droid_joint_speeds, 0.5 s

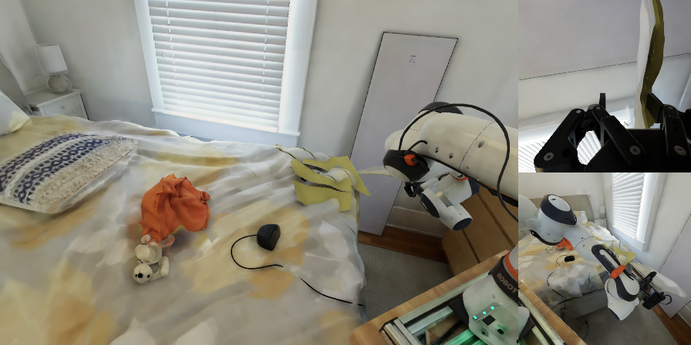R joints 12 90 -44 -107 -160 97 147, 583 -409 48, 94 -33 -4, 3 22 -98, 59. Camera -68 646 712, 75 -35 -56, -40 -91 4

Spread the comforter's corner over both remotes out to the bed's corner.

[-0.07, 0.11, 0.11, 0.14, 0.06, -0.04, -0.11, 0.20]
